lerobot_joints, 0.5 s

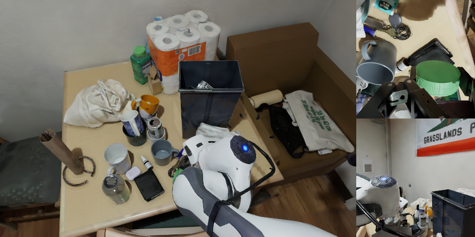R joints 47 -33 -71 -156 -12 148 -78, 423 -66 159, 24 37 -90, -89 45 -5, 59. Camera 149 0 919, 56 -13 -82, -23 -97 0
{"j1.pos": 46.6, "j2.pos": -33.5, "j3.pos": -71.1, "j4.pos": -155.6, "j5.pos": -11.7, "j6.pos": 147.7, "j7.pos": -77.6, "grip.pos": 67}

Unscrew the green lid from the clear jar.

{"j1.pos": 79.2, "j2.pos": -34.8, "j3.pos": -108.7, "j4.pos": -153.6, "j5.pos": -9.1, "j6.pos": 162.4, "j7.pos": -87.4, "grip.pos": 21}
